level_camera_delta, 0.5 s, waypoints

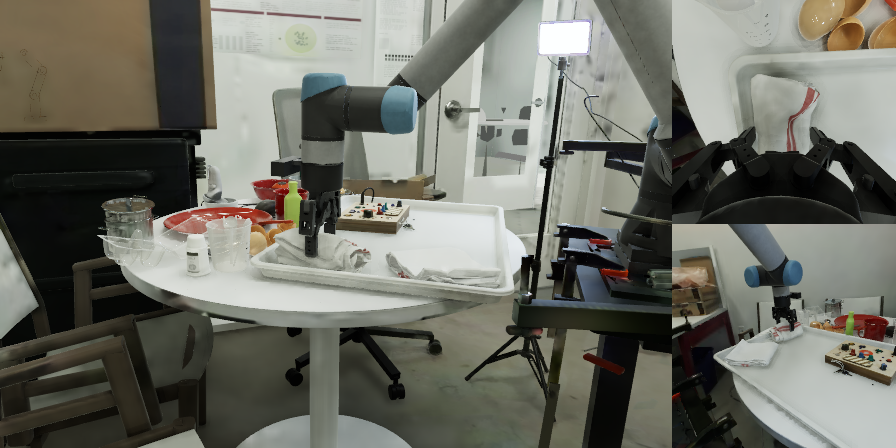R -25 269 870, -1 100 1, 34 0 94, 85. Camera 320, 0 25 97, 100 -1 0

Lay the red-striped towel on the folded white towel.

R503511500499499499460
